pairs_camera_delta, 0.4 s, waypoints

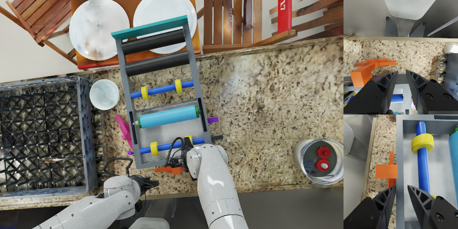R 53 160 976, -21 12 97, -19 -98 8, 26. L -106 243 961, 14 7 99, -98 15 13, 29. Camera 1101, -12 0 -99

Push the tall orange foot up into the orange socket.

R: position x=+2 y=+1 z=+1 rotation rx=-0.9 ry=+0.6 rz=+0.2 grip=+1 | L: position x=-94 y=-47 z=-14 rotation rx=+6.0 ry=-1.1 rz=-1.2 grip=-1
